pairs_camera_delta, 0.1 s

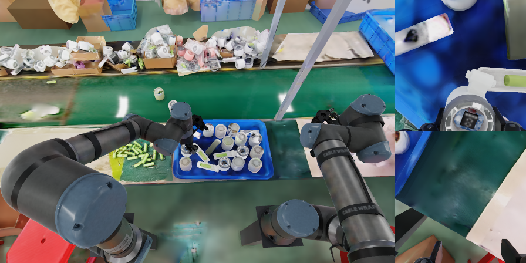R 509 80 875, 2 51 86, 84 -48 27, 71. L -50 83 1014, 3 51 86, 71 60 -38, 57. Camera 975, -2 -51 -86

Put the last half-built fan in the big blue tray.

R: position x=+0 y=+0 z=+0 grip=+1 | L: position x=+0 y=+3 z=+5 rotation rx=-0.1 ry=+0.0 rz=+0.0 grip=-18
